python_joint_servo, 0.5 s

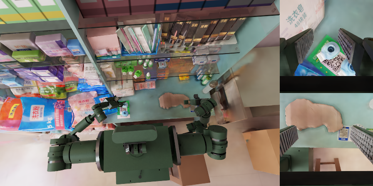R joints 122 -85 72 135 16 -145 -151, 317 -432 266, 31 1 -95, 3 -100 0, 85. L joints -93 -78 147 -122 -4 78 -9, 406 126 138, 36 -46 -81, -78 -62 0, 44. Camera 10 -24 1397, 34 -1 -94, -7 -100 -2
right.servo_j([2.124, -1.485, 1.264, 2.350, 0.286, -2.532, -2.643])
right.gripper.move(0.085)
left.servo_j([-1.615, -1.368, 2.568, -2.128, -0.062, 1.361, -0.155])
left.gripper.move(0.044)

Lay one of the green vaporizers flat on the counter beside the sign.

left.servo_j([-1.821, -1.745, 2.603, -2.030, 0.130, 1.824, -0.444])
left.gripper.move(0.041)
